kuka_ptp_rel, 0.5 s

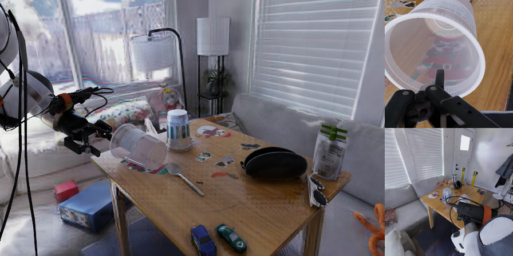R joints 18 17 38 -117 -57 77 -30, 426 216 57, 33 -85 -40, -94 -33 -8, 73. Camera 133 -449 392, 65 66 -38, 71 -71 -3

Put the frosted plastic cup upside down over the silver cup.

PTP_REL {A1 -6.53, A2 -16.24, A3 -2.75, A4 -0.43, A5 17.17, A6 12.61, A7 -14.96}
GRIP(88.9)
